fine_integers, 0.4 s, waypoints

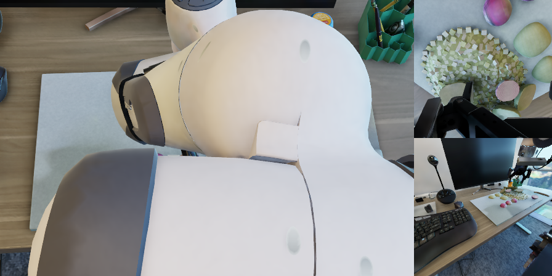R 678 -65 143, 23 -10 -97, 56 82 5, 89. Camera 152 -2 861, 54 -7 -84, -3 -100 6
67836,-6472,14325,8633,27539,-388,8860

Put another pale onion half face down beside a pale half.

73467,-17666,12325,4121,25216,3071,8860
